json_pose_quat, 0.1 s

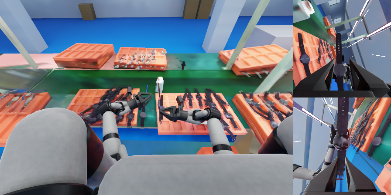R 462 -18 164, 22 97 5, 29 -2 -96, 19. L 546 44 199, 43 -89 14, -30 0 95, 42. Base. Camera 64 58 683, 70 1 -72, 0 -100 -2
{"right": {"position": [0.462, -0.018, 0.164], "rotation": [0.701, -0.689, -0.024, -0.184], "gripper": 0.019}, "left": {"position": [0.546, 0.044, 0.199], "rotation": [0.706, 0.655, 0.058, 0.265], "gripper": 0.042}, "base": [0.000, 0.000, 0.000]}

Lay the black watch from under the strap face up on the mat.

{"right": {"gripper": 0.006}, "left": {"position": [0.547, 0.044, 0.198], "rotation": [0.702, 0.657, 0.058, 0.270], "gripper": 0.043}}
